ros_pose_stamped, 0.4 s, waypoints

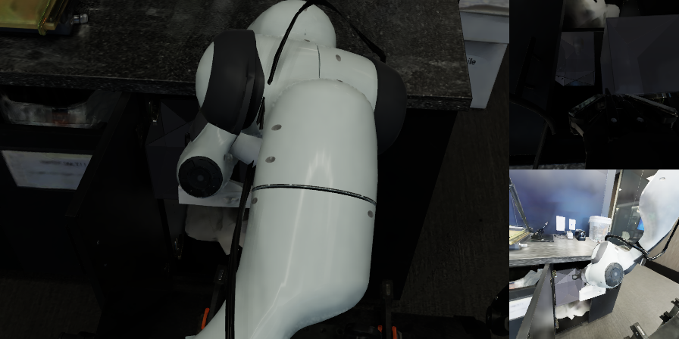R 713 210 231, 80 8 -60, -8 100 2, 4. Camera -194 -9 1245, 63 11 -77, 15 -99 -1
pose: {position: {x: 0.7134, y: 0.2097, z: 0.2314}, orientation: {x: -0.034, y: 0.894, z: 0.026, w: 0.446}}
gripper: {position: 0.0039}

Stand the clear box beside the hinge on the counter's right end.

pose: {position: {x: 0.5655, y: 0.1601, z: 0.3525}, orientation: {x: -0.078, y: 0.892, z: 0.034, w: 0.443}}
gripper: {position: 0.0005}
